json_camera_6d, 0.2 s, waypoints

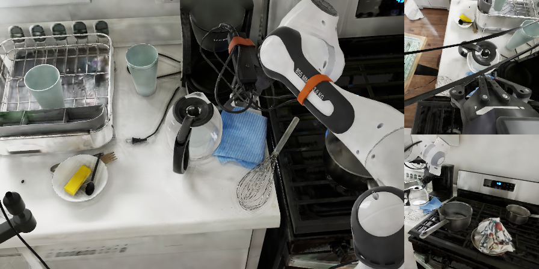R 68 -72 1281, -52 54 66, -15 -82 56, 0. Camera 1183, 0 -58 -82
{"arm": {"position": [0.068, -0.072, 1.281], "rotation": [-0.841, -0.194, -0.505, -0.147, -0.816, 0.558], "gripper": 0.000}}

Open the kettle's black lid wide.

{"arm": {"position": [0.065, -0.080, 1.296], "rotation": [-0.840, -0.214, -0.499, -0.136, -0.807, 0.574], "gripper": 0.000}}
